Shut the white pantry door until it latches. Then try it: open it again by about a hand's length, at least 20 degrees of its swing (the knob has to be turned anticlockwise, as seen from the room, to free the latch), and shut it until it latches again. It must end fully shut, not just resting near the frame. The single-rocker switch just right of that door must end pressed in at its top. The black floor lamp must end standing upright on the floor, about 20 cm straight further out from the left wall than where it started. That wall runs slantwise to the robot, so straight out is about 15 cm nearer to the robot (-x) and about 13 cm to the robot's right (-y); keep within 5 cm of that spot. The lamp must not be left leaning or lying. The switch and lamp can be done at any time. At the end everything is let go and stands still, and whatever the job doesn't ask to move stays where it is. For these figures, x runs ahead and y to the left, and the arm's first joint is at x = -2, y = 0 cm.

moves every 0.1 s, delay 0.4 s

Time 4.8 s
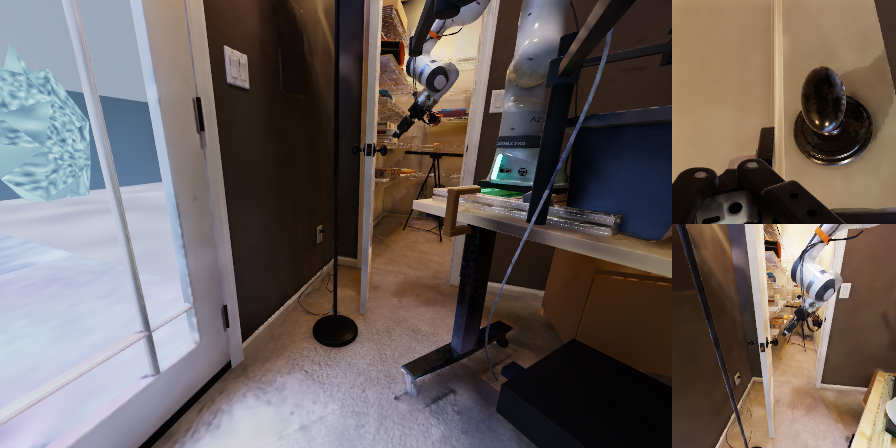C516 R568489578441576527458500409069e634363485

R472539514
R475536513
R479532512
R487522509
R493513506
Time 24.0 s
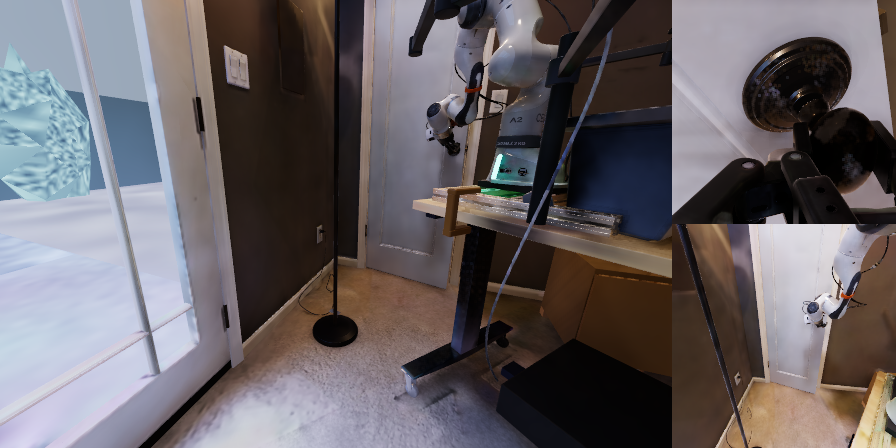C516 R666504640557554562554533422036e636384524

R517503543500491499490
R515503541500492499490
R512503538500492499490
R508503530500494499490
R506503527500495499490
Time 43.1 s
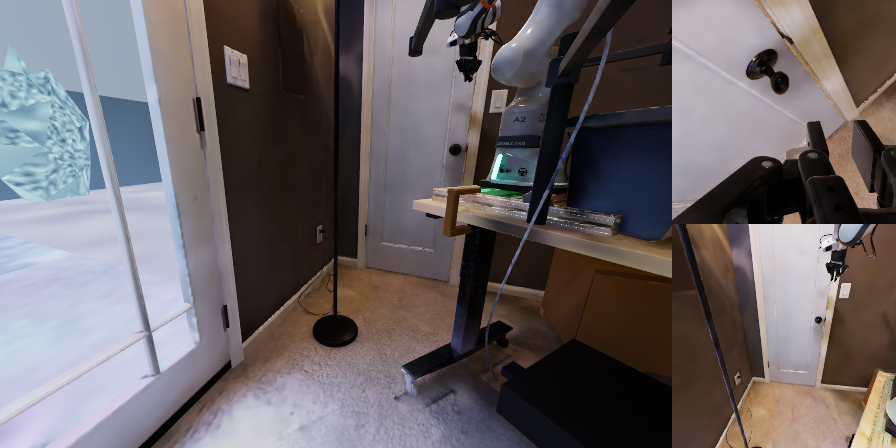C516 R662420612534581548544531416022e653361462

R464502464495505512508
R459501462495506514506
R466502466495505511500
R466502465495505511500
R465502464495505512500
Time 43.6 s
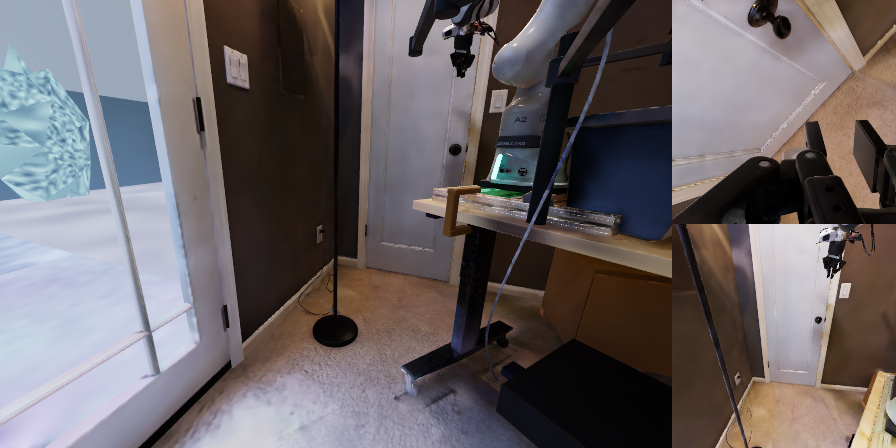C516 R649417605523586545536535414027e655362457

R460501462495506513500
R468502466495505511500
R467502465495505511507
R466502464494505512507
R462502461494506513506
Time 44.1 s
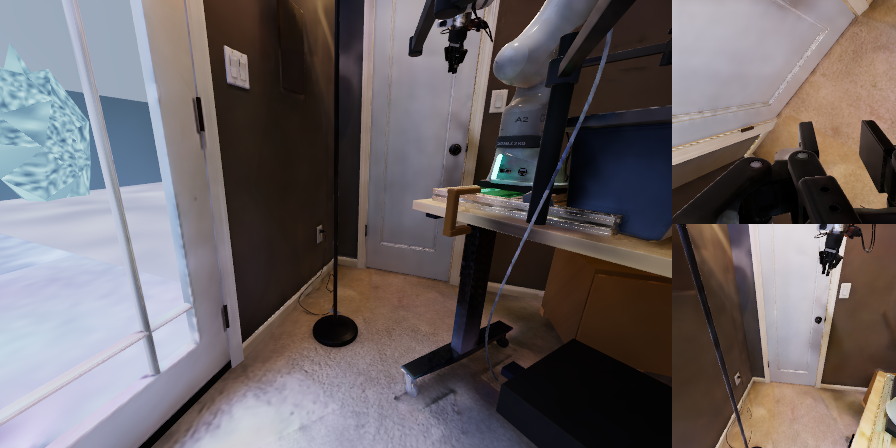C516 R635415598512590543527538412030e657363454

R469503465495505510500
R468503464495505511500
R467503463494505512500
R463502461494505513500
R471503466494504510500
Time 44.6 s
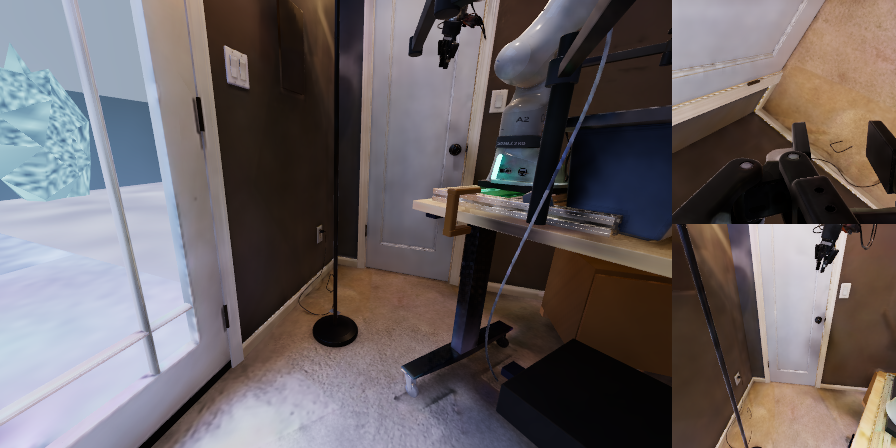C516 R621411591500591540518540410037e659364451

R470503465494504510508
R468503464494505511508
R463502462494505513506
R470503466494504510500
R470503466495504510500
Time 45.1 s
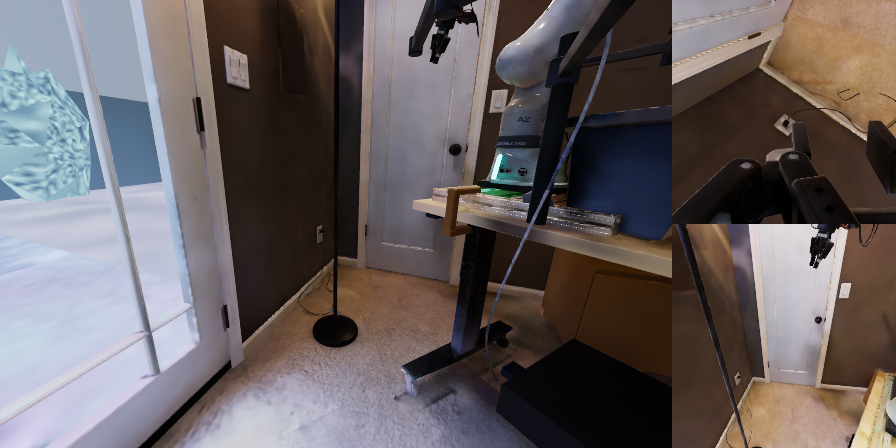C516 R607408584488591539509540409038e661365448

R468503467495505511500
R463502465495505513500
R470503470495504511500
R469503469496504511507
R468502469495505512507
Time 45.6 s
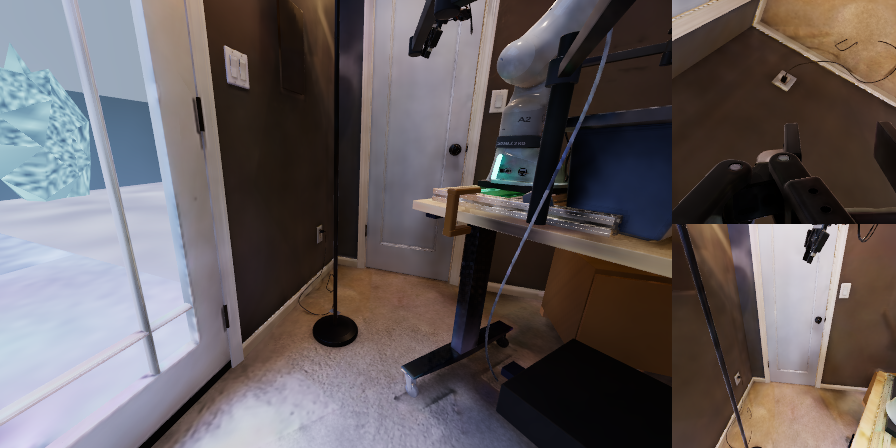C516 R594405576476590536500537407045e663366446

R463502466495505513506
R471504470496504510500
R471504470496504510500
R469503469495504511500
R464502467495505513500
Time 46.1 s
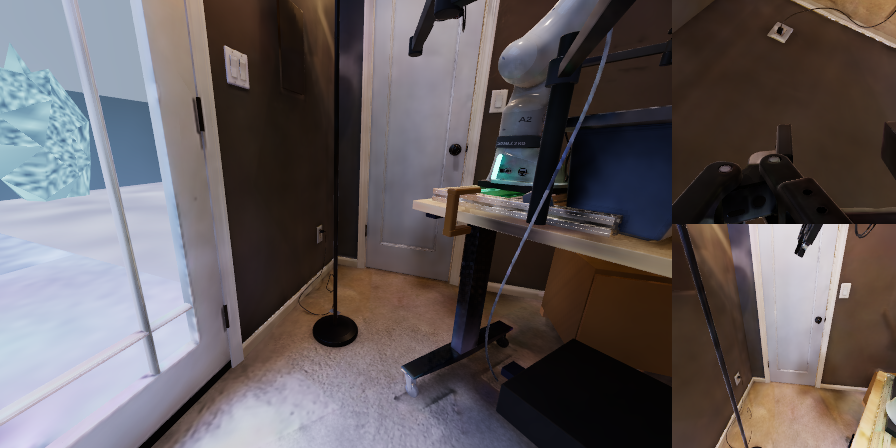C516 R581402569464587535491534407052e664367444

R472503470495504510500
R471504470495504510508
R469503469495504511508
R465502467495504513506
R472504471495503510500
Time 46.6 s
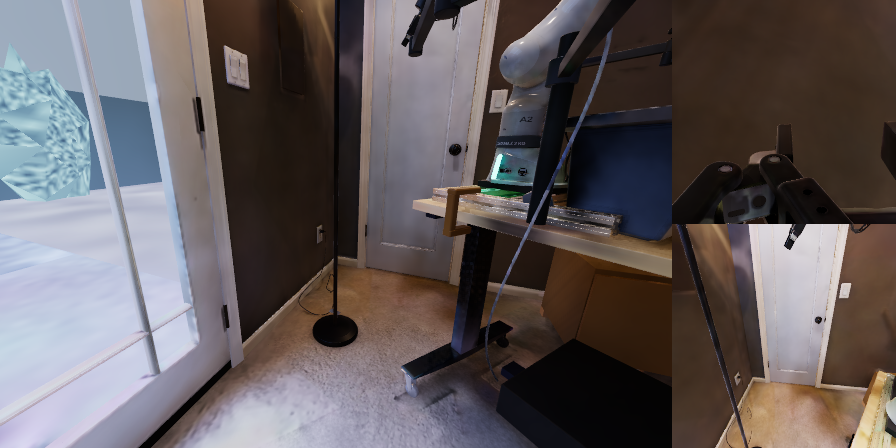C516 R567399561453581535482530406052e666368442

R472504470495503510500
R471503470495504511500
R466501468495504512500
R473504471495503509500
R472504470495503510507
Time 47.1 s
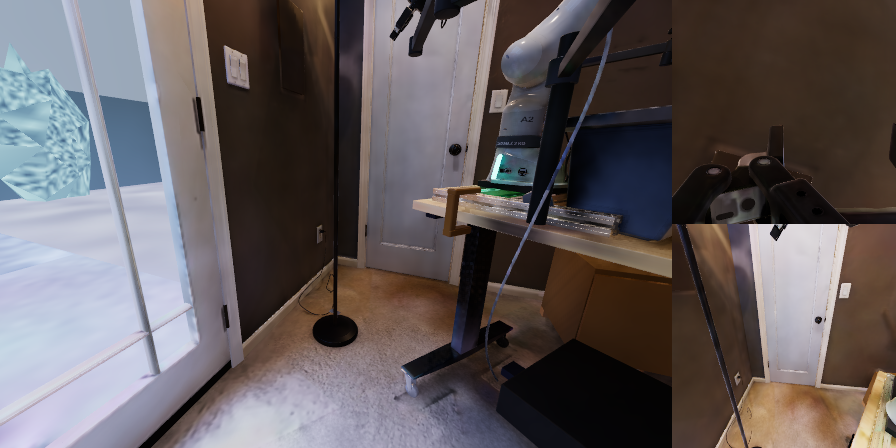C516 R554396554443574535475525407060e667368442

R470503471495504511507
R465502469495504512506
R472505473495503509500
R470505474495503509500
R468504475495503510500
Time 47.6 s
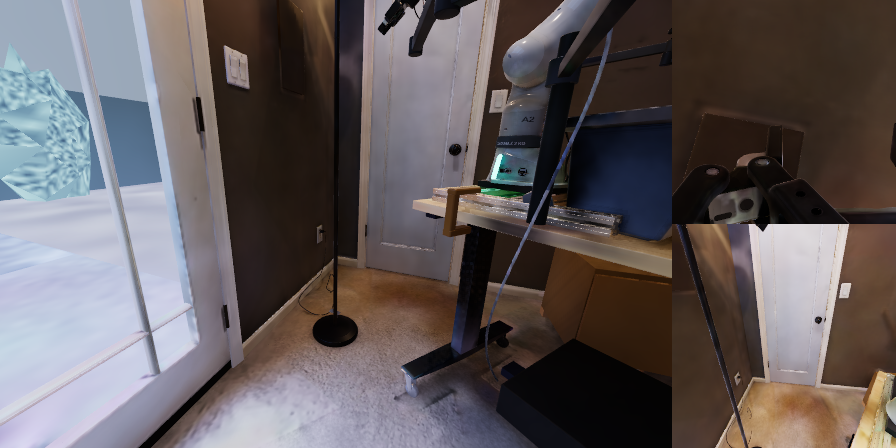C516 R541393547435566536468519407065e667368441

R466503475495503511500
R469505476495502509500
R474506479495502507507
R479507482495502506507
R482506484495502505506
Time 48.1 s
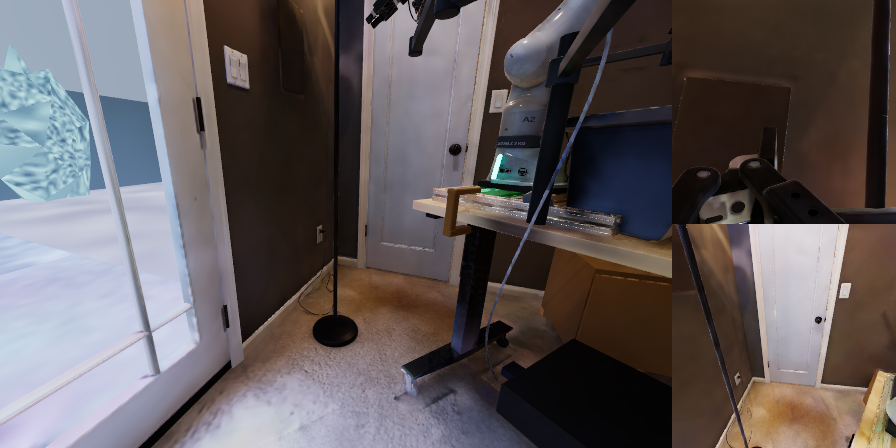C516 R529389539427556538461512408068e665368442

R485506485496501504500
R487506486496501503500
R489506487496500503500
R490506488496500502500
R490506488496500502500
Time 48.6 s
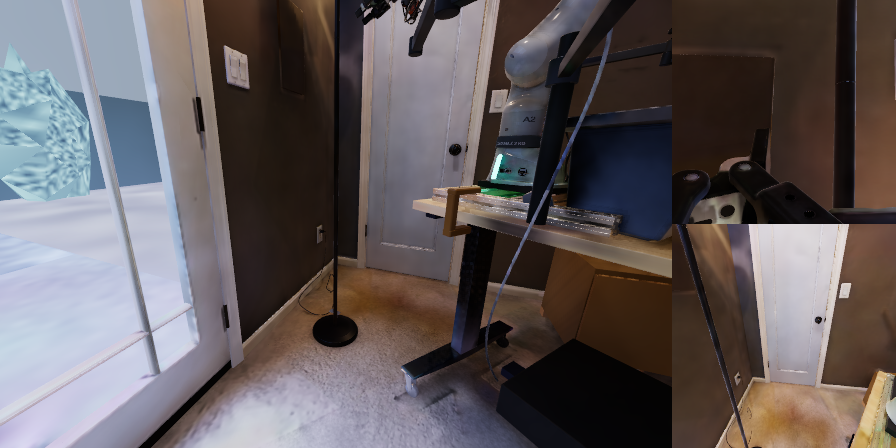C516 R519388534423550539458506410075e662367443

R490506488497500502500
R491506489497500502500
R494506490497499501500
R496507492497499500500
R498507492497499500500
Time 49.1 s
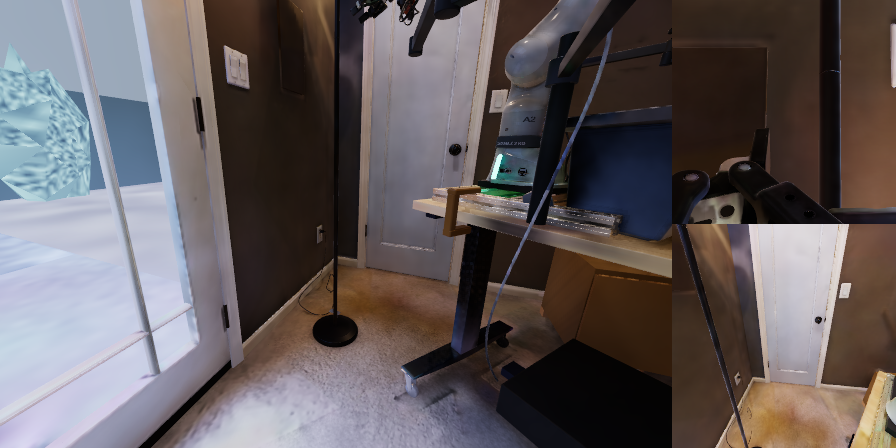C516 R516387532421547540456503410075e661366444

R498507492497499499500
R498507492497499499500
R499506493497499499500
R500506495
R502505497
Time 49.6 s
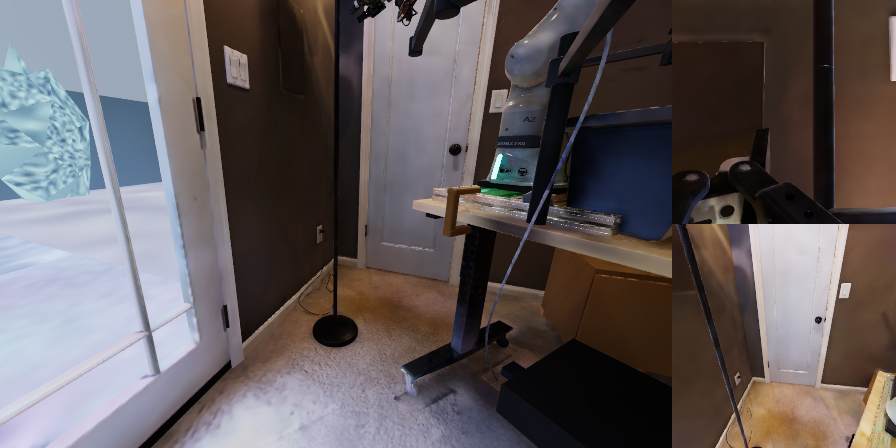C516 R514387532420545540456502410075e660366444

R503504499
R503502500
R503501500
R503500500
R502499499
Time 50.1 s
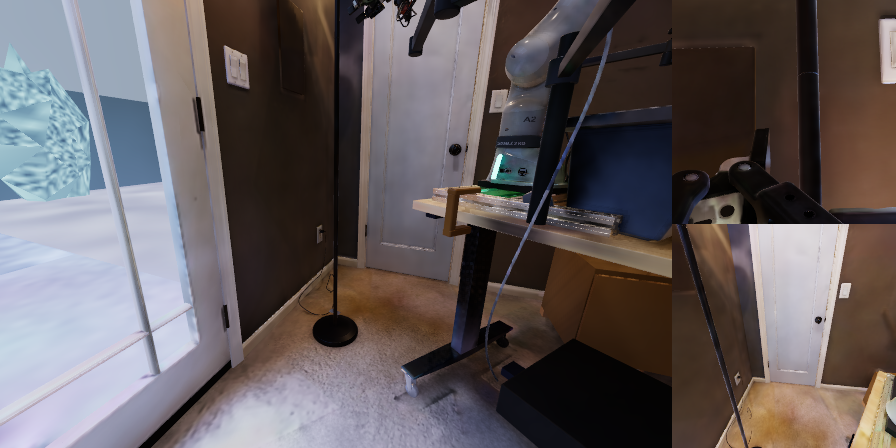C516 R513389530420546538457500410075e660366445

R502499499
R502499499
R502499499
hold
hold
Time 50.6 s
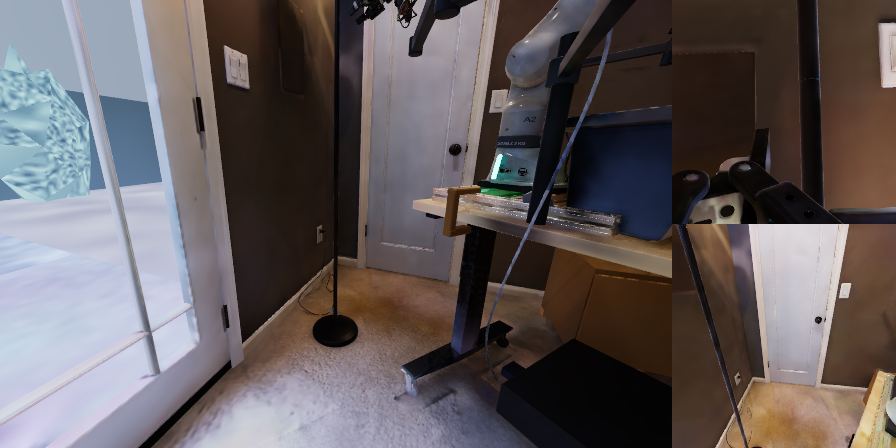C516 R514389530420547538457500410075e661366445

hold
hold
hold
R488500508500500500493
R478500514500500500493
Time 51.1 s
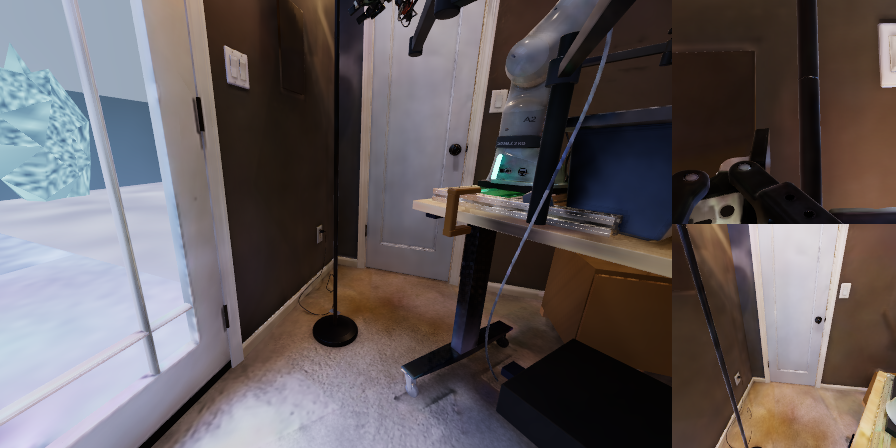C516 R514389529420547538457500410075e661366445

R476500515500500500494
R470498519500500501490
R468496521500501501490
R468495522501501502492
R469495521
R471495518
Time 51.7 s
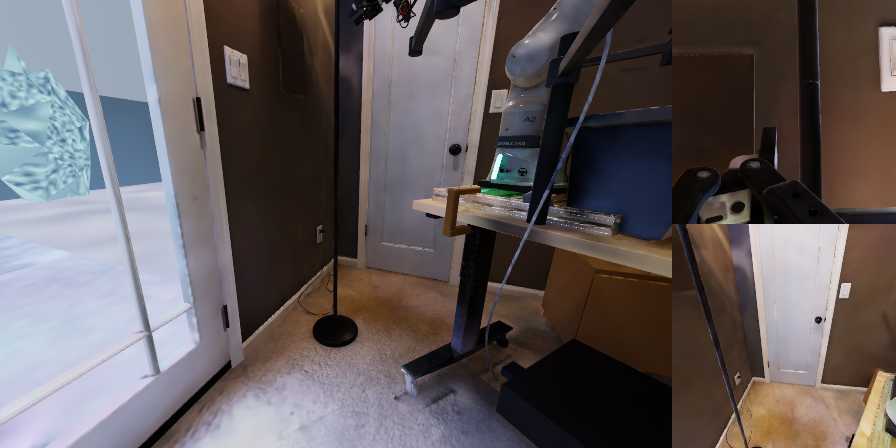C516 R512390530421548538457500410067e659365446

R474495515
R479494512
R481494511
R482494511
R481495511
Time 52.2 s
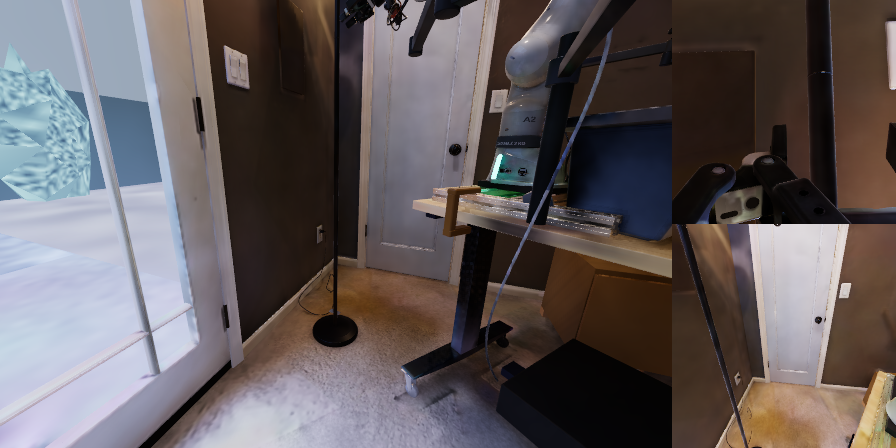C516 R506390534421548537457500410057e653363451

R480495512
R482495511
R485495510
R487495508501501502460
R488495507501501502460
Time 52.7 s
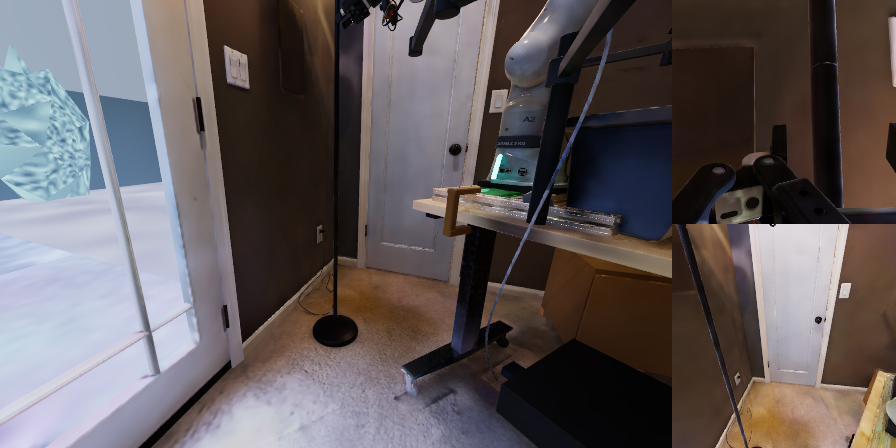C516 R503390536421548537457500410057e650362453

R489495507501501502460
R489496507501501502460
R490497506501500501464
R493498505500500501473
R495499502500500500482
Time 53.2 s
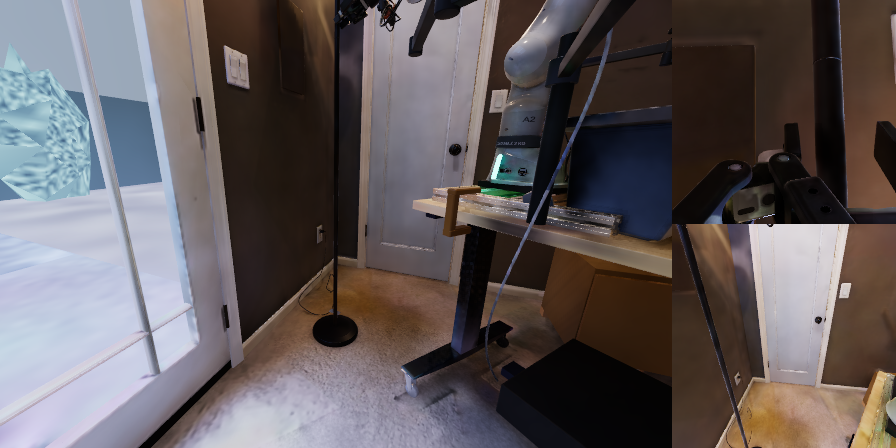C516 R501390537421548538457500410041e648362455

R497499500500500500483
R499499500500500500483
hold
hold
hold
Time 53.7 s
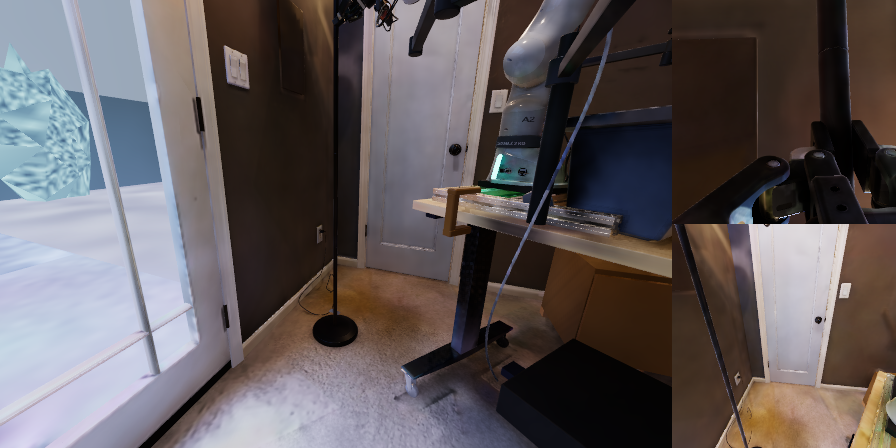C516 R498389539421547538456500410017e646361456

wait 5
R504499508
R508498516499500501490
R514498529498499501490
R519497541497498502490
R519497541497498502490
R522497538497492502490
R525497533497485502490
R525498518498478502490
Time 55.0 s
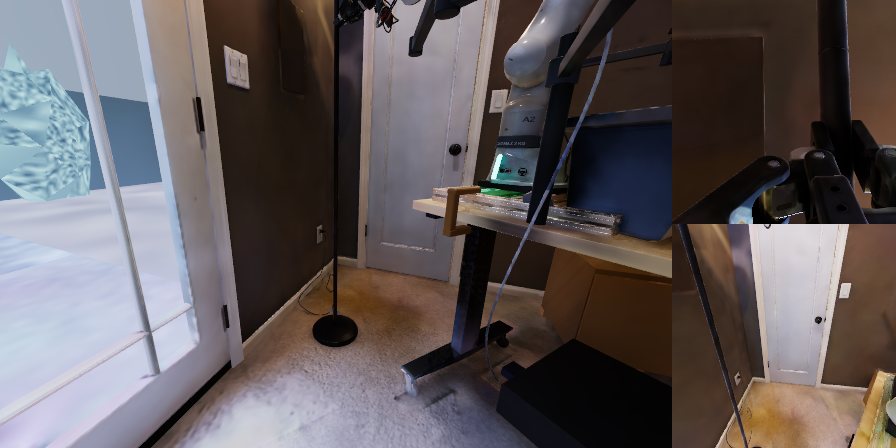C516 R500389543420547538456499410017e646361458

R524498505499475502490
R522498492501473502490
R521498483501472502490
R521499479502471503490
R523499479501471503490
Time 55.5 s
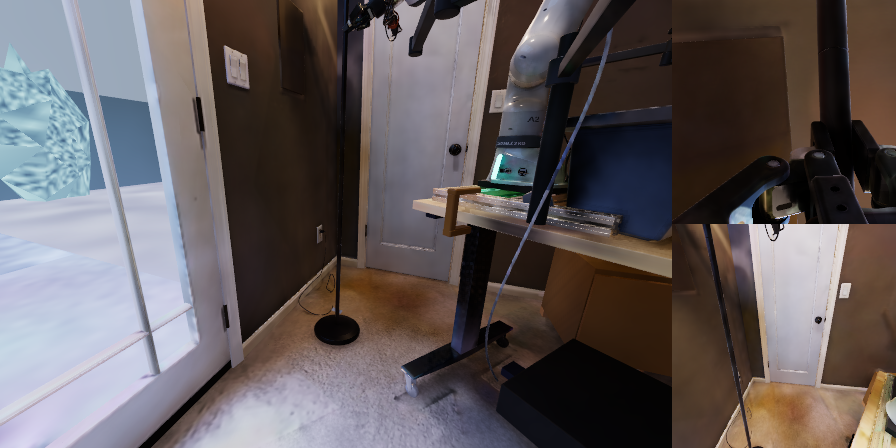C516 R509388556416547527466494406017e650361465

R524499481501472504490
R524499483501472504490
R523499483501472505490
R522499484500472505490
R520499485500473505490
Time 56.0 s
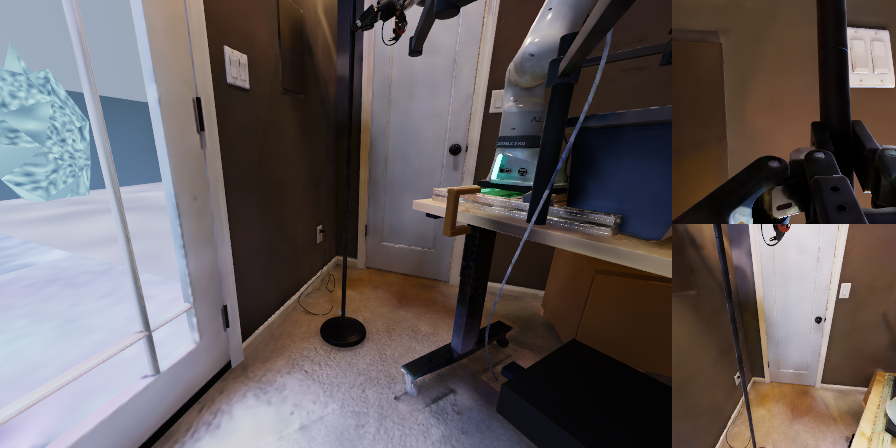C516 R516388553412547500497494400017e656362470

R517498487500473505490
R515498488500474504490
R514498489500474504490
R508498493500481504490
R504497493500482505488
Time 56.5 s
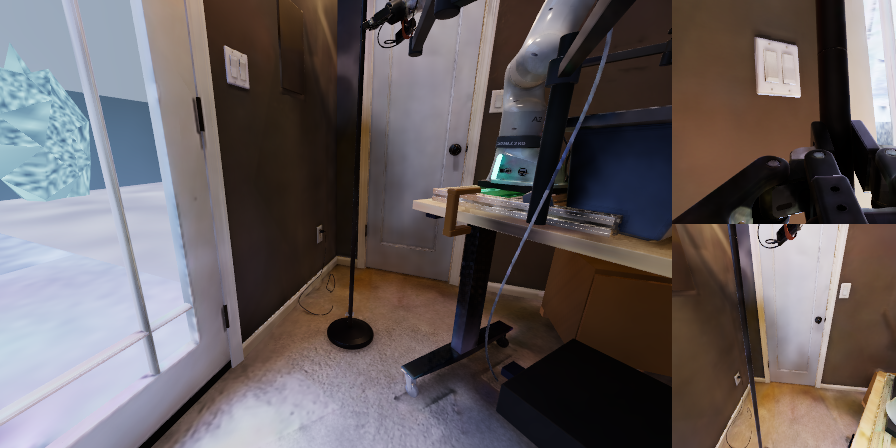C516 R526388547416546472530495405017e657362474

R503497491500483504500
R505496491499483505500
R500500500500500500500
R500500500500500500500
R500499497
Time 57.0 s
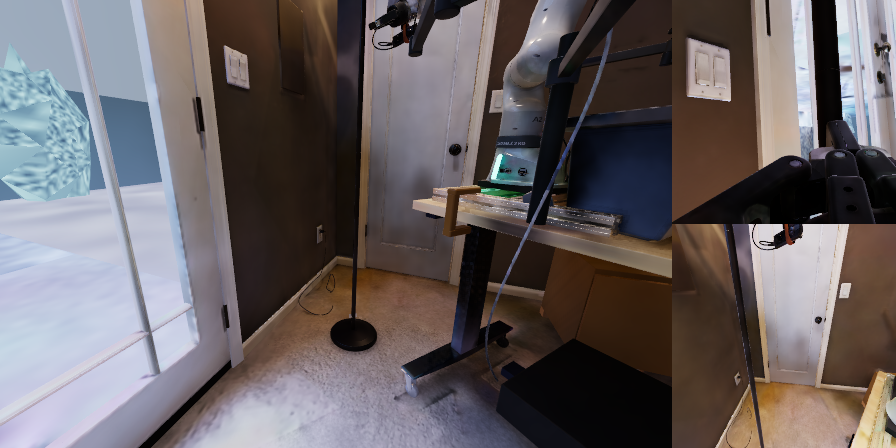C516 R532389545425545452552496415000e652362479

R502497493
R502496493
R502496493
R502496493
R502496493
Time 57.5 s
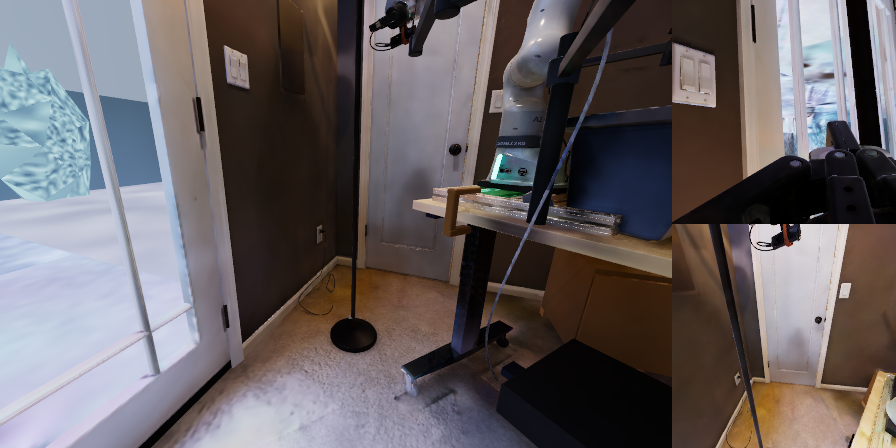C516 R533390545428547449556496417000e648362480

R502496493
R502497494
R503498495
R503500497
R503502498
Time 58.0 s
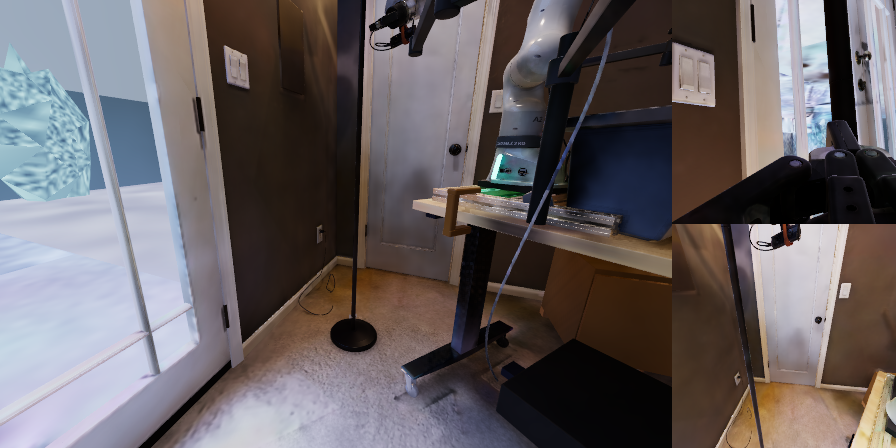C516 R533390545428547449556496417000e648362480

R502502499
R500502499
hold
hold
hold
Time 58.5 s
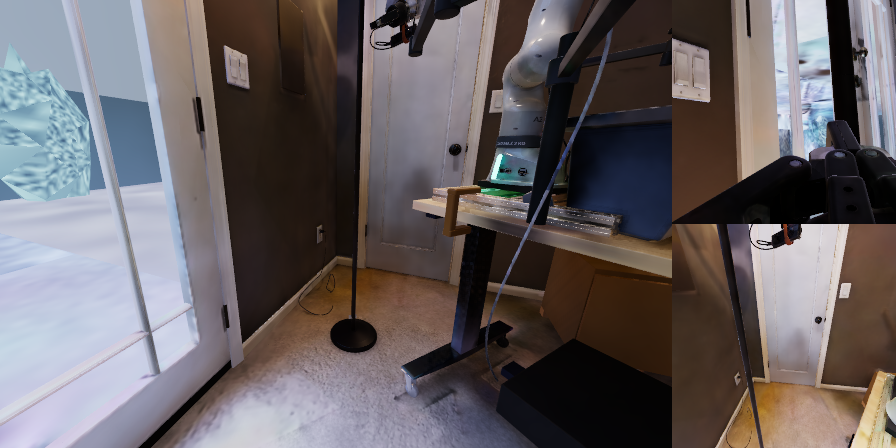C516 R533389544428546448557496418000e649362480

hold
hold
hold
hold
hold
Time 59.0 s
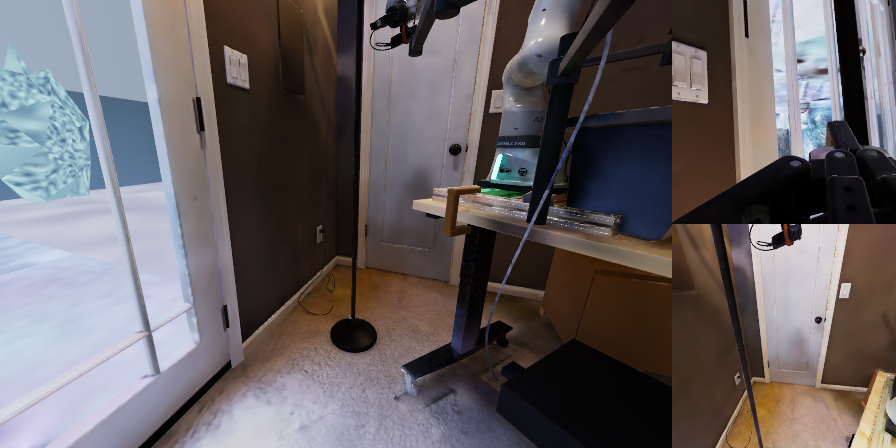C516 R533389543428546447557495418000e649362480

hold
hold
hold
hold
hold
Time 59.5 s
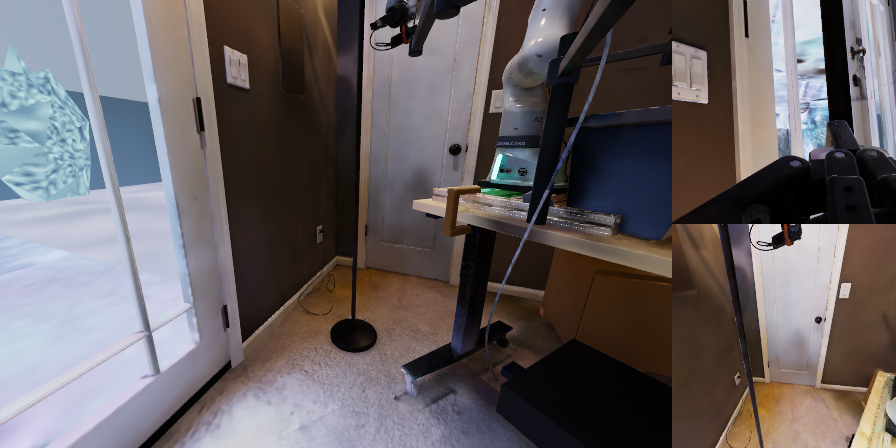C516 R533389543428546447557495418000e649362480

hold
hold
hold
hold
hold
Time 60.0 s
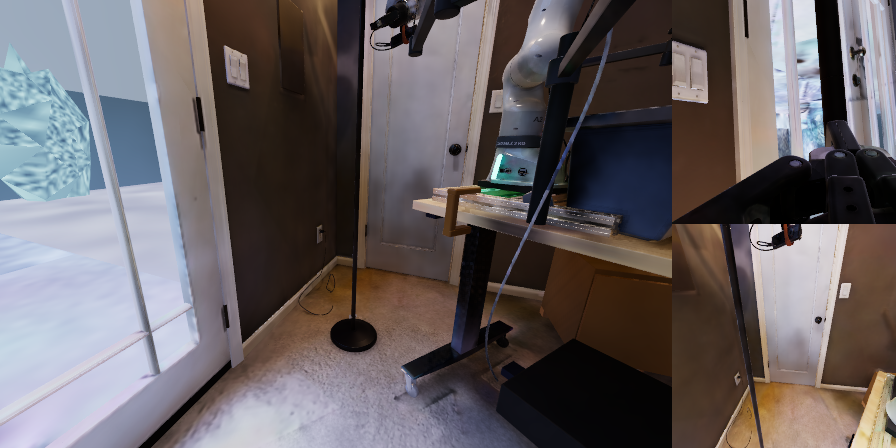C516 R533389543428545447557495418000e649362480

hold
hold
hold
hold
hold
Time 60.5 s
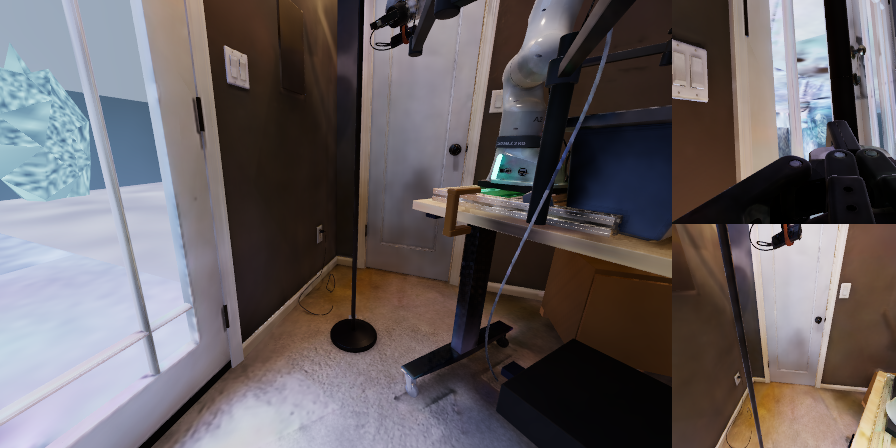C516 R533389543428545447557495418000e649362480

hold
hold
hold
hold
hold
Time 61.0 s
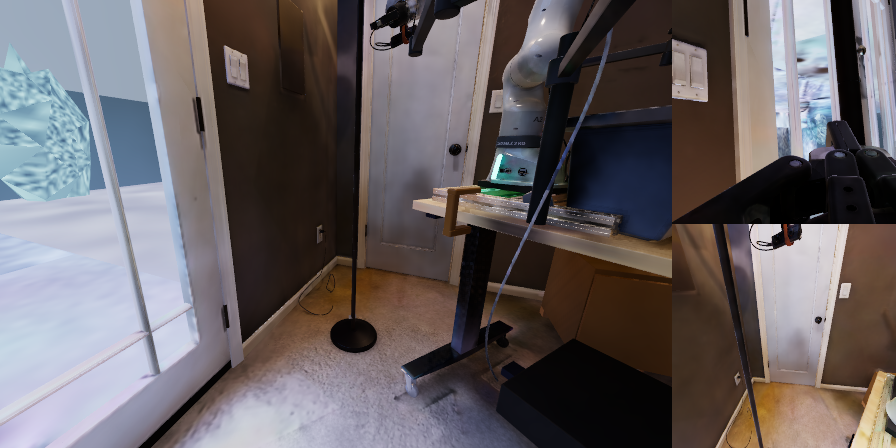C516 R533389543428545447557495418000e649362480

hold
hold
hold
hold
hold
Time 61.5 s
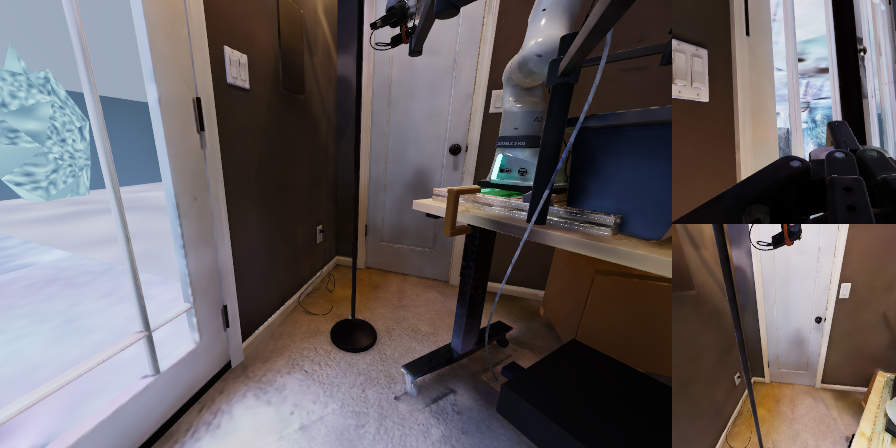C516 R533389544428545448557496418000e649362480

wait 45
R501500500500500500540
R501500500500500500540
R501500500500500500540
R500500499500500500540
R500500499500500500540
R500500499500500500540
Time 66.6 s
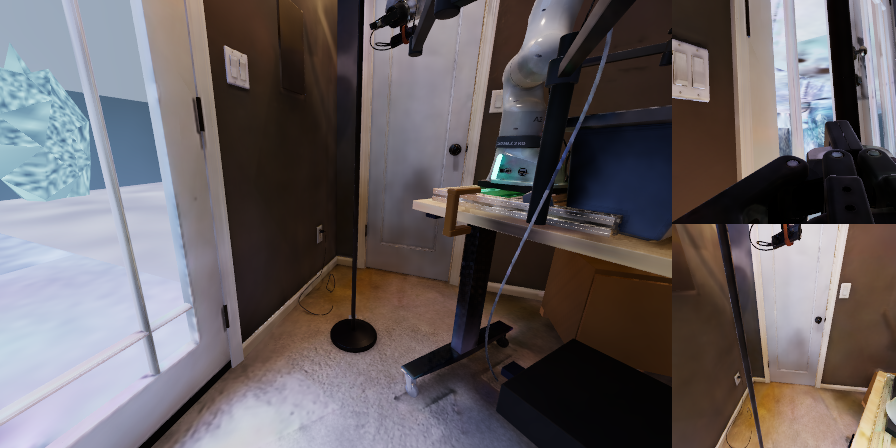C516 R533389544428545448557496418007e649362480

R500500499500500500532
R501500499500500500523
R501500500500500500514
R501500500500500500505
hold
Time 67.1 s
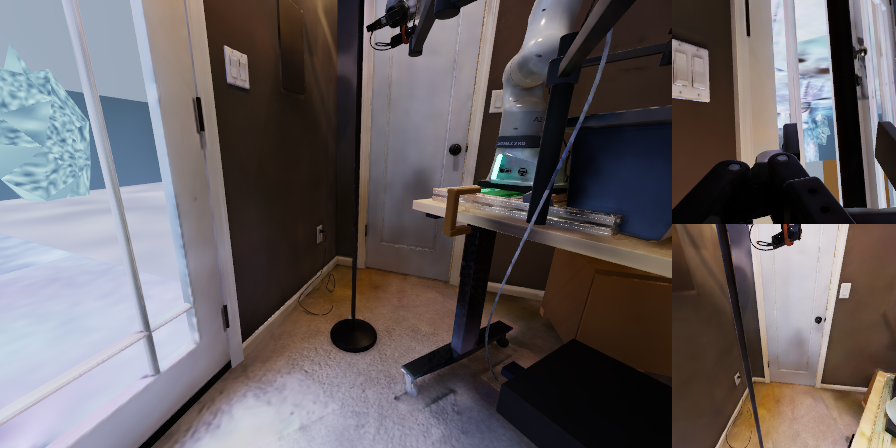C516 R533389544428545448557496418051e649362480

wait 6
R498499492501502500500
R496499485501505501500
R492498473502510501500
R492498462502513501500
R490498457502513501500
R490499458501511501500
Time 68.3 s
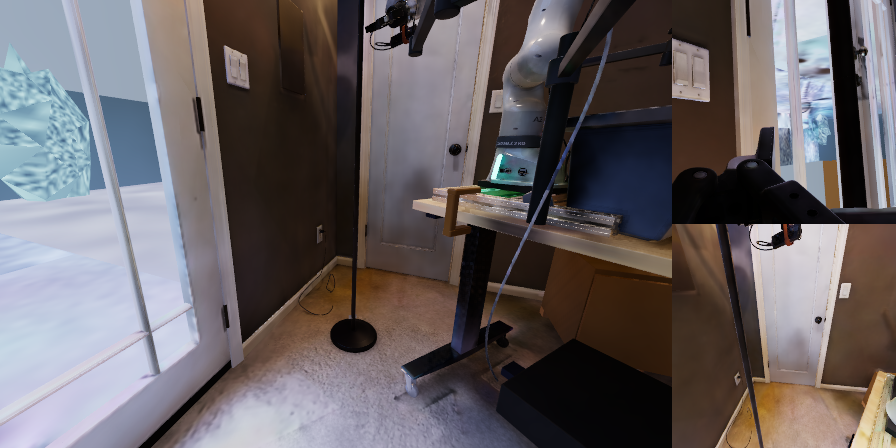C516 R533389544427545448556496417070e650362479

R493502468500508500500
R492505478499506499500
R491507487499504498500
R490506491499503498500
R489505493499503498500
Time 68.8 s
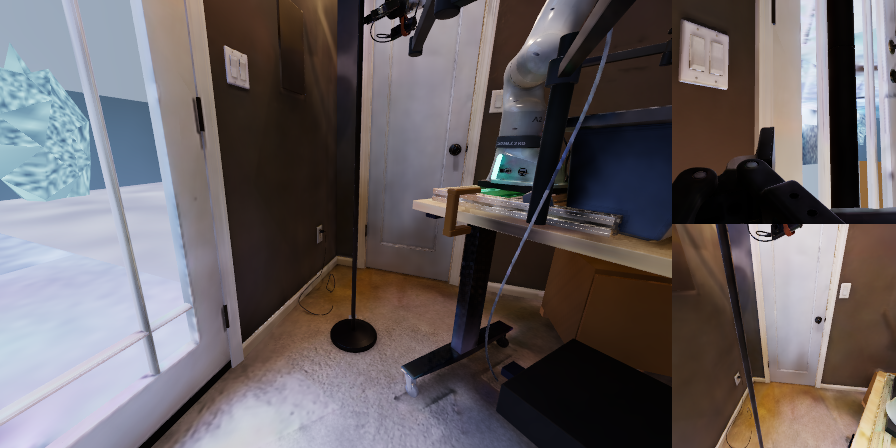C516 R526387533421545459546501411070e660363473

R489503494499503499500
R488503495498503499500
R490503496498502499500
R490503496498502499500
R488502496498502499500
